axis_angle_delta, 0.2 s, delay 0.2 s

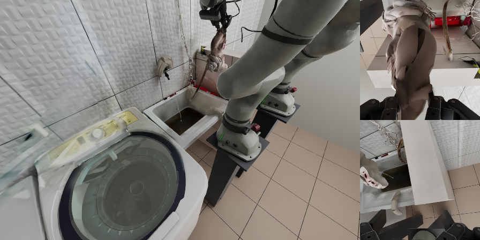R 195 -345 486, 37 26 -89, -10 -94 -32, 88. L 394 -125 490, 4 -49 -87, 100 8 1, 39. Camera -183 706 700, 55 -45 -70, -66 -75 -4

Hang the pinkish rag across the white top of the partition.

right rotation: -0.05 -0.08 1.00 0.1; gripper: 8.8
left position: 1.4 -4.5 0.0; rotation: -0.98 0.07 0.16 0.7; gripper: 0.0
